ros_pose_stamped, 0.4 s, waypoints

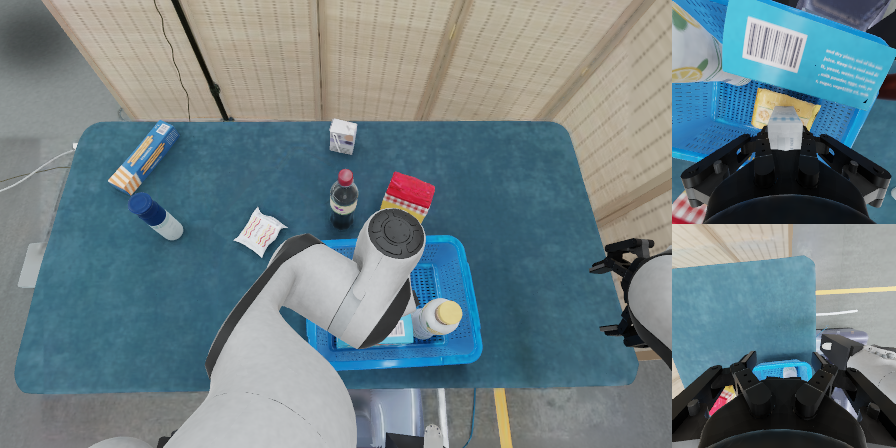R 385 -406 299, 0 0 -100, -100 -3 0, 84. L 399 -53 125, 0 0 -100, -40 92 0, 36. Camera 245 10 848, 36 2 -93, 11 -99 2
right_pose: {position: {x: 0.3846, y: -0.4063, z: 0.2993}, orientation: {x: 0.717, y: -0.697, z: 0.000, w: 0.001}}
right_gripper: {position: 0.0845}
left_pose: {position: {x: 0.3994, y: -0.0525, z: 0.1247}, orientation: {x: -0.205, y: 0.979, z: 0.001, w: 0.003}}
left_gripper: {position: 0.0361}

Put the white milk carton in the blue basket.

right_pose: {position: {x: 0.3846, y: -0.4063, z: 0.2992}, orientation: {x: 0.716, y: -0.698, z: 0.000, w: 0.001}}
right_gripper: {position: 0.0849}
left_pose: {position: {x: 0.3955, y: -0.0541, z: 0.1229}, orientation: {x: -0.204, y: 0.979, z: -0.002, w: 0.001}}
left_gripper: {position: 0.0004}
